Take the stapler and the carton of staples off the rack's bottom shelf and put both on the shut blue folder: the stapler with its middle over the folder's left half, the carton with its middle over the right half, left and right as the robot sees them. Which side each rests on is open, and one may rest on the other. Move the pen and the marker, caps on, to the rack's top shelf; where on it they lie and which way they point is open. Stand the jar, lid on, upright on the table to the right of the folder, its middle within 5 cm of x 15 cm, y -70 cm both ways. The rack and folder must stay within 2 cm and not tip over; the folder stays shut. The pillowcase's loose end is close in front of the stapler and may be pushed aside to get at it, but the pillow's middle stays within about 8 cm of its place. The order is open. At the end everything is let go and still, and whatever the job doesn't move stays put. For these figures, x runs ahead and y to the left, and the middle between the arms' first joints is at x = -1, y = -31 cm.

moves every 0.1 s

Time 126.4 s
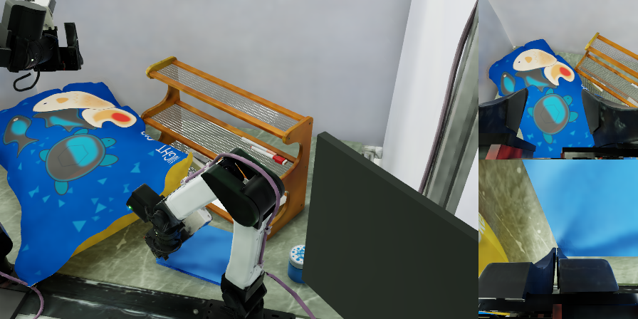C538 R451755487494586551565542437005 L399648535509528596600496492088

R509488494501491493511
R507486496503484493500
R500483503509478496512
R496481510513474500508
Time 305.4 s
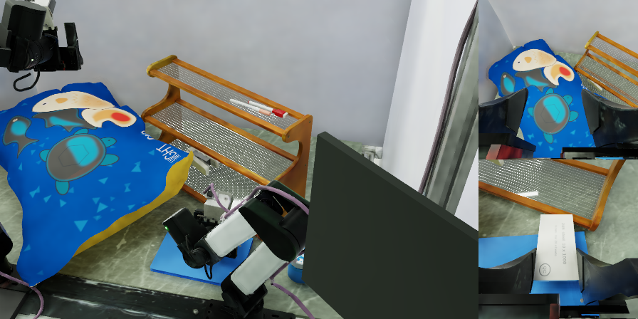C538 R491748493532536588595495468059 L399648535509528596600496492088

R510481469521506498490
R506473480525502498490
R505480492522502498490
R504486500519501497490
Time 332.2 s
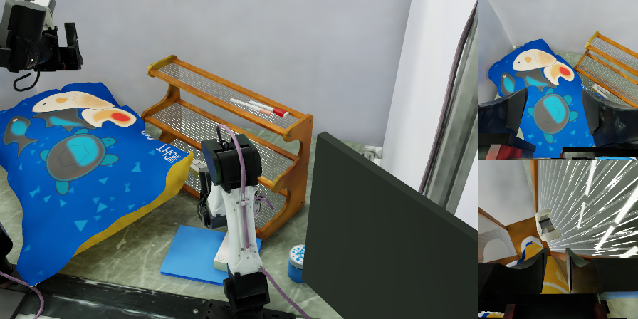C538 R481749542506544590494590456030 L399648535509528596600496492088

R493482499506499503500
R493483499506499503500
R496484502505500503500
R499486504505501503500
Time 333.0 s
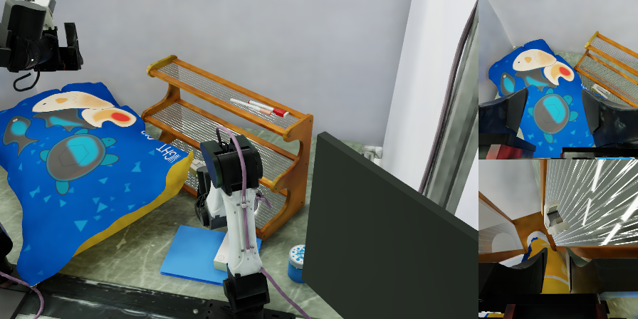C538 R478744541504540592492592461030 L399648535509528596600496492088

hold
hold
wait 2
R500506501495498500500
R498511502491496500500
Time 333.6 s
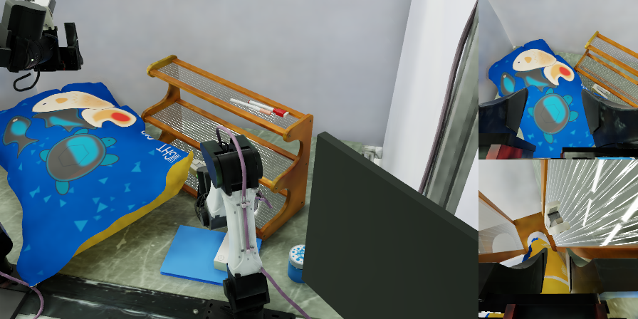C538 R479745541504540591492591460030 L399648535509528596600496492088

R496516507485494500500
R494518512481491500500
R497514517481493501500
R500513516481494501500
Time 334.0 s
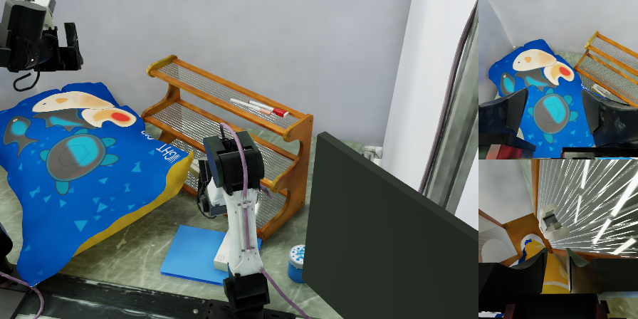C538 R478746546500550586493586450030 L399648535509528596600496492088

R502514511483497501500
R503514508485499501500
R504516505486501501500
R504516505487501502500
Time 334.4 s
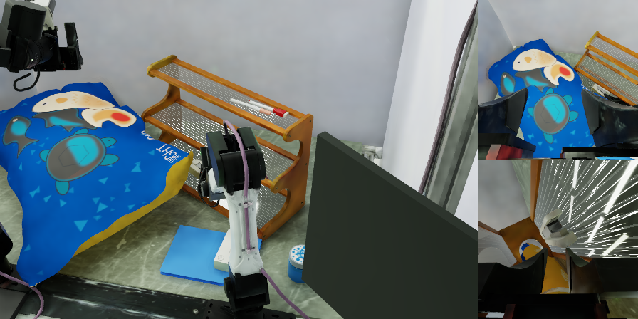C538 R478746550500557582492582443030 L399648535509528596600496492088

R503514505490501502500
R503514504492501502500
R502515502494500502500
R501515502495500502500
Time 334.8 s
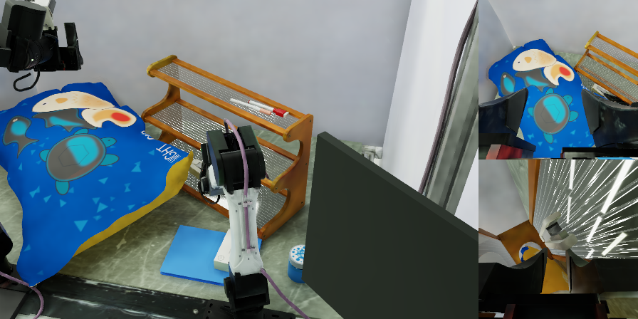C538 R479747551501560580490579440030 L399648535509528596600496492088

R501514503497499502500
R500513504498499502500
R500515502497499501500
R501517499495499501500
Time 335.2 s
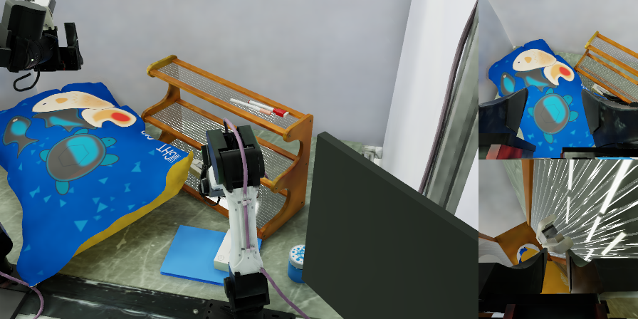C538 R479749551501561579490579439030 L399648535509528596600496492088

R501516499495499501500
R502517497494499500500
R502518495493499500500
R502520493492499500500
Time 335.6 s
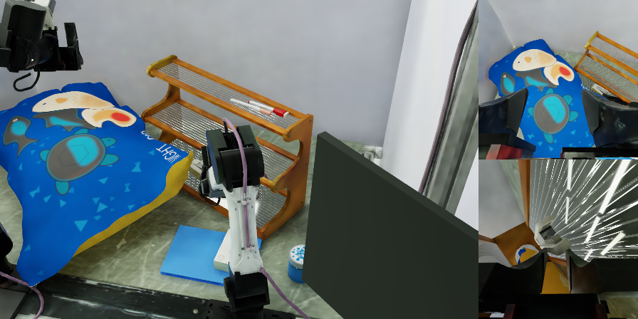C538 R479750551501562579490578439030 L399648535509528596600496492088

R503522491491499499500
R503524489490499499500
R503524489490499499500
R504524490490499498500
R505524490490499497500
R505523490490499497500
R505524490490499498500
R505524490490499498500
R505523490490499498500
R505523490490499498500
R505523490491499498500
R505523490491499497500
R504522490491499497500
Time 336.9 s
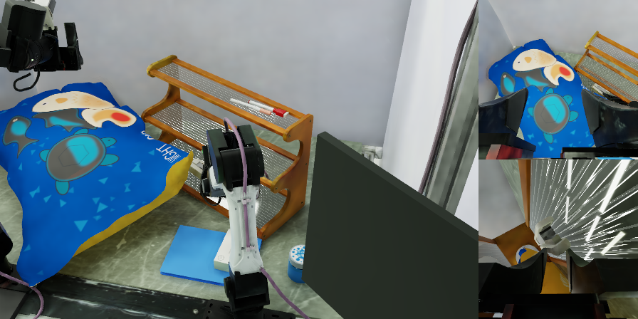C538 R479750552500562579490578439031 L399648535509528596600496492088

R503520489492499497500
R503520488492499497500
R503520487492500497500
R503520486491500497495
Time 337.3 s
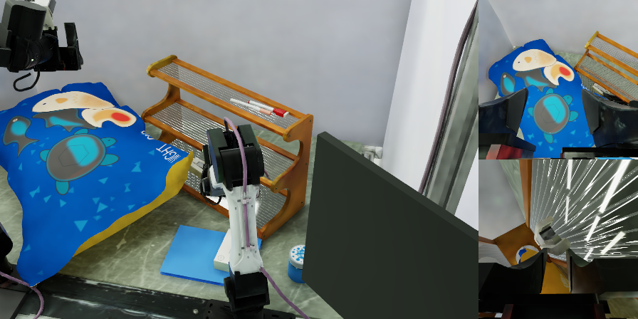C538 R480750553500562579490578439031 L399648535509528596600496492088

R503521485490500497495
R504522483489500497494
R504523480487500497500
R505523478486500497500
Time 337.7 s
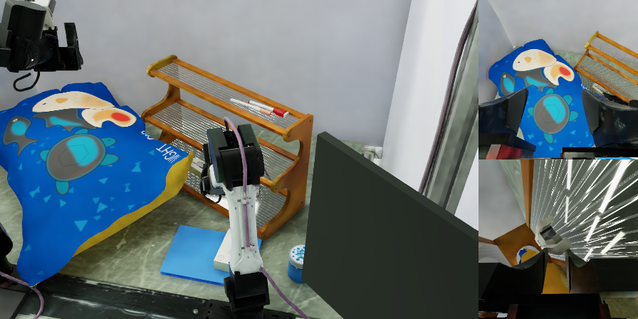C538 R480749553501562578490578438028 L399648535509528596600496492088

R505523475485500497500
R506524472485501496500
R506524470485501496500
R507525467485501496500
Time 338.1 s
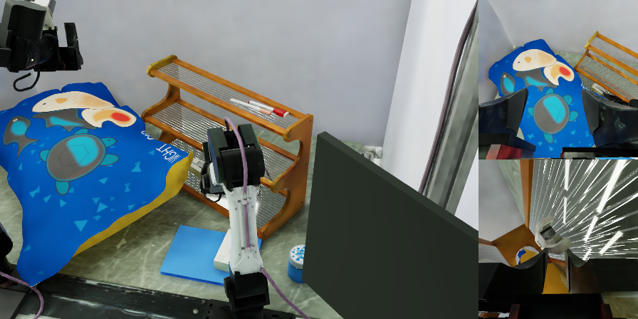C538 R480749553501564577490576436027 L399648535509528596600496492088

R508525466485502496500
R508526464485502496500
R509526463485502495500
R509526461485503495500
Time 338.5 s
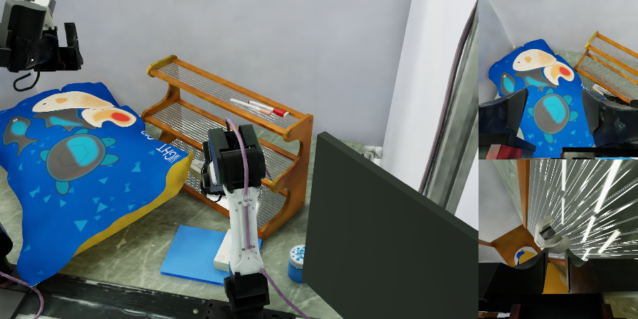C538 R480749550501566575490575434027 L399648535509528596600496492088

R510526460485503494500
R510525458486503494500
R511525457486503494500
R511525456487503494500
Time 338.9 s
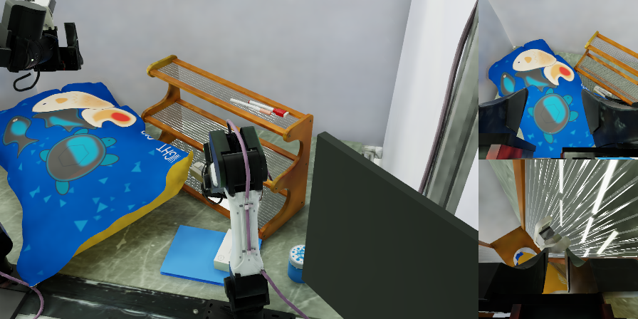C538 R482749547503568573489573433026 L399648535509528596600496492088

R511524457487503493500
R509521461489503494500
R507518465491502494500
R505510474497502495500
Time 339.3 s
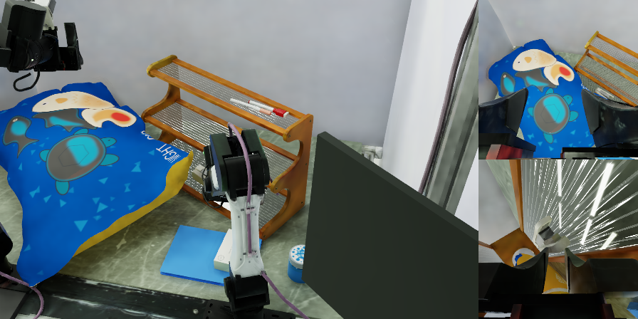C538 R484749542506569572488572432026 L399648535509528596600496492088

R502503482502501496500
R501498488506501497500
R499494493508501498500
R499489496510501498500
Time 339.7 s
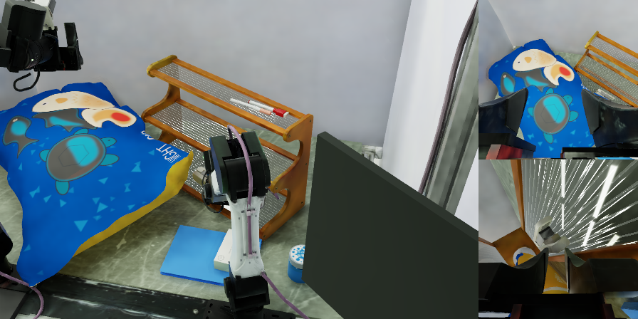C538 R484749541507566575489575435026 L399648535509528596600496492088

R498485499512501498500
R497479499515500498500
R497473500519500498500
R495467496524500498500
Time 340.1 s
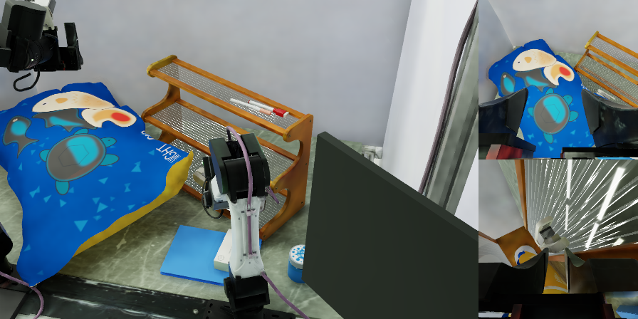C538 R485749539509561579490579440026 L399648535509528596600496492088

R494460494528500499500
R491459490528499500505
R490458491526498502505
R489458492524497503500
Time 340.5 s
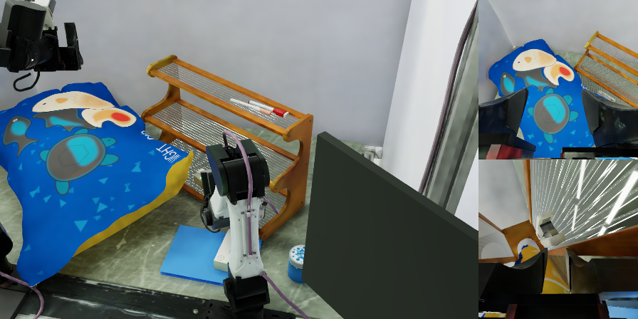C538 R484748533509550586494586450029 L399648535509528596600496492088

R490460498520498504500
R491463500517498504500
R491466503515498505500
R491468501514498505500
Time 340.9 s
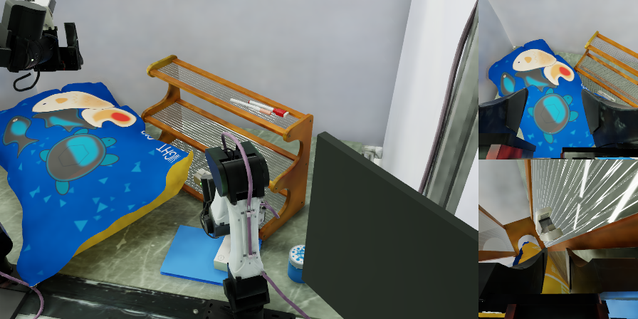C538 R484748531508548588495588453029 L399648535509528596600496492088

R490470500513498505500
R489472499511498505500
R489474499510497505500
R489475500510498505500
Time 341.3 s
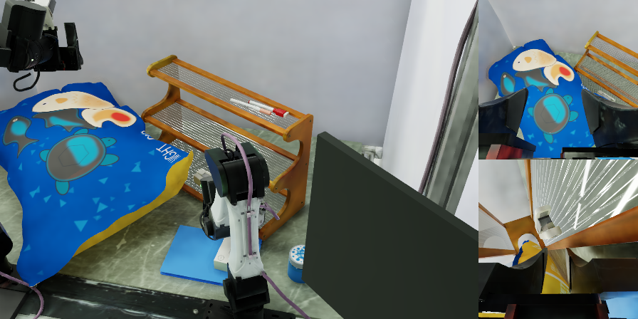C538 R483748530507547588495588453029 L399648535509528596600496492088

R490474501510498505500
R490474501510498505500
R491474501510498505500
R491474501510498505500
R490474502510498505500
R491475504510499505500
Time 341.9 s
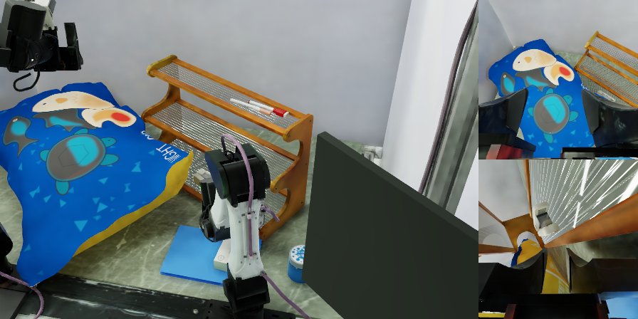C538 R482748528506547588495588453030 L399648535509528596600496492088

R493475507510499505500
R496478508509500505500
R498484507507501504500
R499489505505501503500
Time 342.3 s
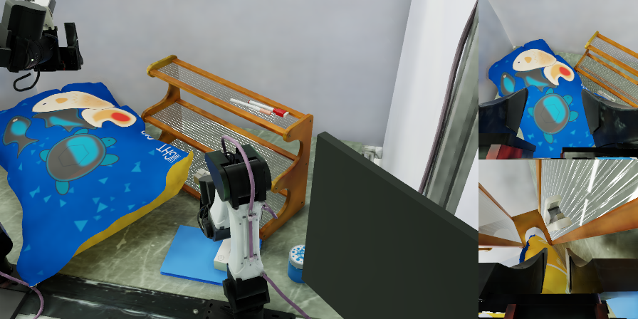C538 R481743530504541591493591459030 L399648535509528596600496492088

R500494503503500501500
R500498501
hold
R501503500
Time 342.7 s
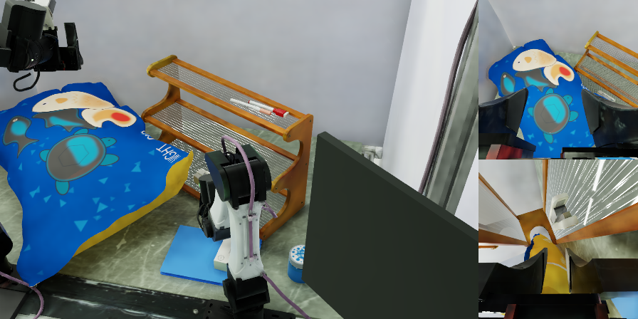C538 R481741530504538592491592462030 L399648535509528596600496492088

R501504499
R501504499
R501504499
R501504499
R500504499
R500504499
R500503499
R501503499
R500503499
R500503499
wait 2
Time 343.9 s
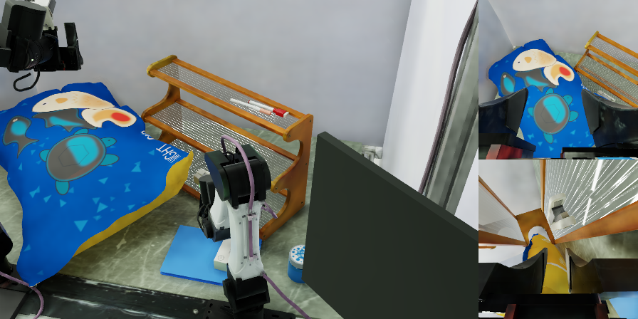C538 R481742530503539592492592461030 L399648535509528596600496492088

hold
hold
R502502497498500496500
R503505493496500491500
R506505485493499484500
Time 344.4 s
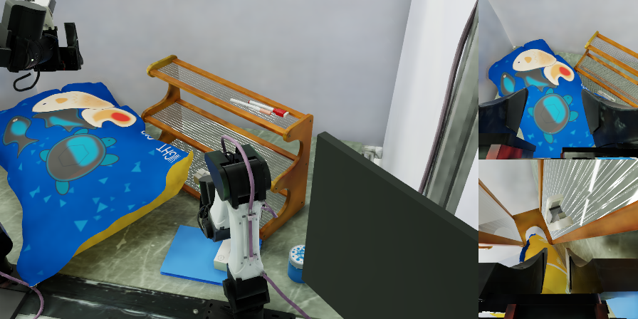C538 R481744529504541591496591459030 L399648535509528596600496492088

R509503479491499478500
R509496476492498473500
R510496475491497470500
R510499478493496469500
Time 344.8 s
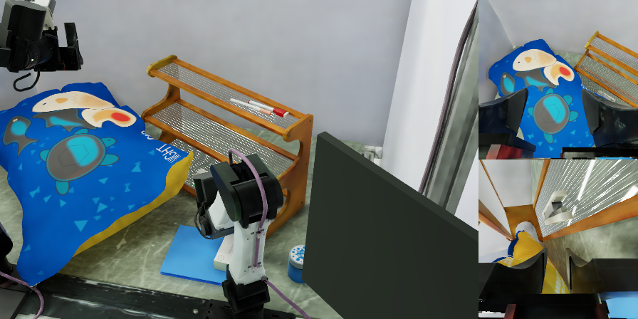C538 R480740524508543590517588456030 L399648535509528596600496492088

R510499483495495469500
R508498491499493471505
R507496495501491472505
R506493499504490473505
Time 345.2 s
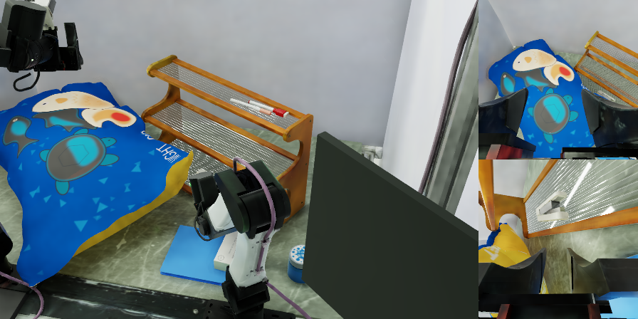C538 R481741520510544589543579457034 L399648535509528596600496492088

R505488501507489474500
R503486502508489475500
R502485503508488475500
R501487502508488475500
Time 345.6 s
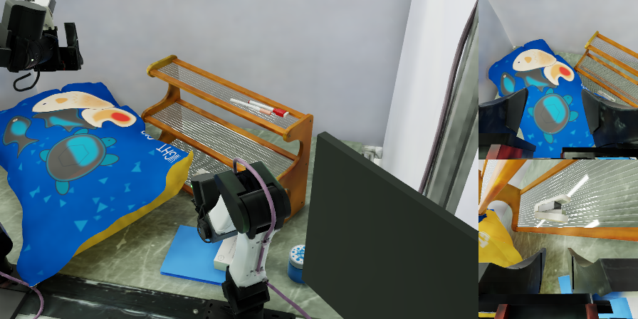C538 R482740520509538592566567466035 L399648535509528596600496492088

R500488501507487475500
R499489501507486475506
R497490502507486475506
R497490505508486476507
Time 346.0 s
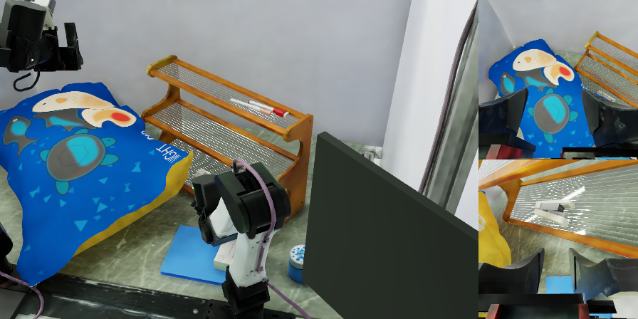C538 R482740519506533594584550477041 L399648535509528596600496492088

R499491507509487476500
R500492509510488476505
R501492510512488476500
R502491511512489476500
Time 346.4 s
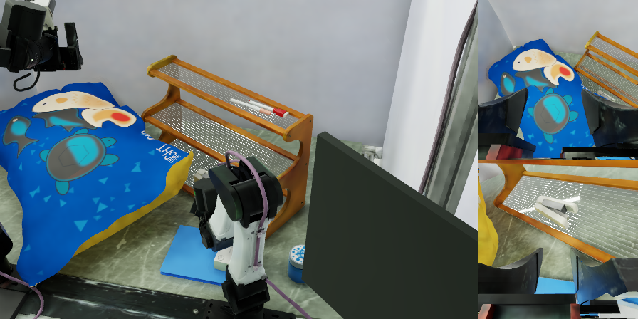C538 R482742520500529596595529491046 L399648535509528596600496492088

R504490512513489476500
R504488513513490477500
R503488512513490479500
R501487510511493485500
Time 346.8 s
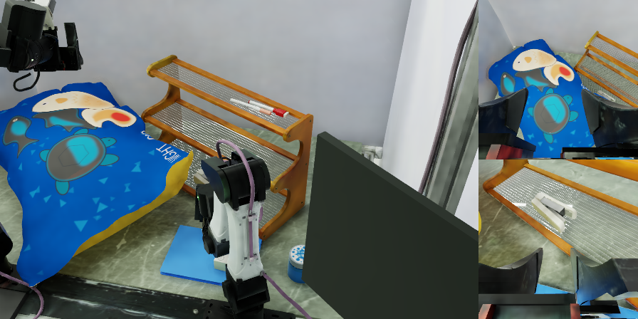C538 R483745522497524597600506502046 L399648535509528596600496492088

R501487507509495492500
R501488505506498497500
R503493504504500499500
R503499502501501500500
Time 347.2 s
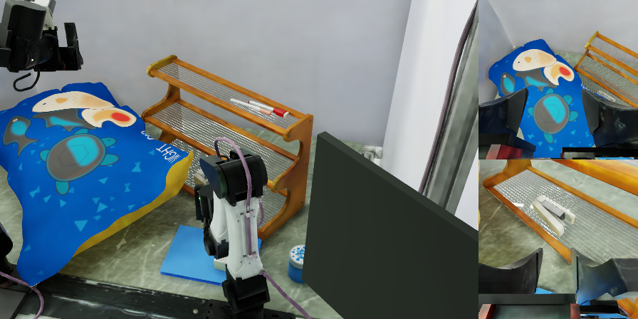C538 R484744522495521598600499505046 L399648535509528596600496492088

R503500502
R503499502
R502497502
R502496503
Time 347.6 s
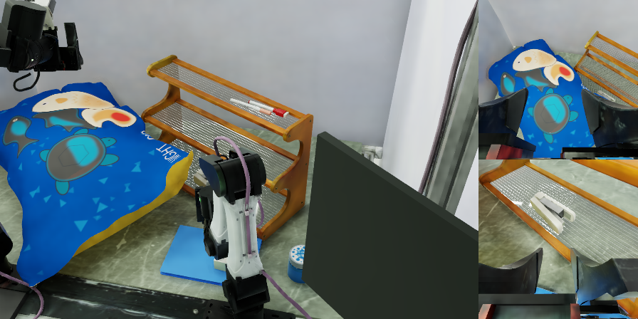C538 R484745522496522597600499505046 L399648535509528596600496492088

R501494503
R501494503
R501494503
R500496502
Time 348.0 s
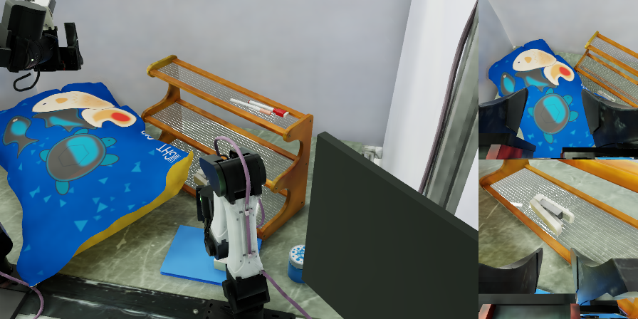C538 R485745523496521598600499504046 L399648535509528596600496492088

R499497501
R499498501
hold
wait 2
R498502503499498500505
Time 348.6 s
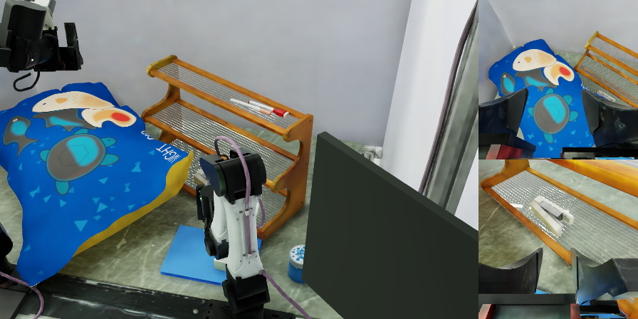C538 R485744523496520598600500504047 L399648535509528596600496492088

R496504506498497499505
R494508513496495499505
R492511519495493498500
R492509527497494498500
